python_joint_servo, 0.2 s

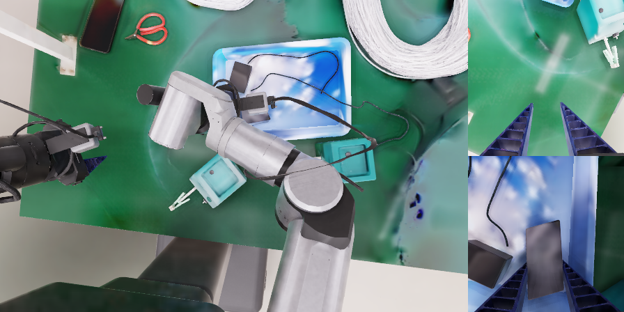R joints -69 -24 71 -76 -50 96 53, 384 -125 35, 11 -41 -91, -96 -27 0, 46. L joints -35 81 -38 -140 72 66 86, 273 170 167, 17 -33 -93, -90 -44 -1, 41. Camera 310 -166 868, -3 7 -100, 10 -99 -7
right.servo_j([-1.203, -0.412, 1.239, -1.330, -0.865, 1.668, 0.926])
right.gripper.move(0.046)
left.servo_j([-0.607, 1.409, -0.658, -2.439, 1.255, 1.159, 1.507])
left.gripper.move(0.041)

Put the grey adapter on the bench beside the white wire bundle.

right.servo_j([-1.206, -0.420, 1.232, -1.350, -0.870, 1.683, 0.934])
right.gripper.move(0.000)
left.gripper.move(0.042)
